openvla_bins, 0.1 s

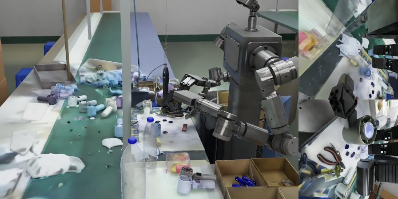R 228 -11 2109, -33 94 -8, 88 33 35, 41, tips -59 -67 136, -72 -122 139, -42 -127 131, -6 -90 64. L 133 66 1710, -11 85 52, -93 -27 24, 59, tips -57 77 133, -68 144 127, -46 169 130, -11 105 33. Camera 865, 0 -94 -35

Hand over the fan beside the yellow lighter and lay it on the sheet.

126 136 110 127 125 131 0 128 128 128 128 128 128 128 128 128 128 128 128 128 117 141 129 123 121 120 128 128 128 128 128 128 128 128 128 128 128 128
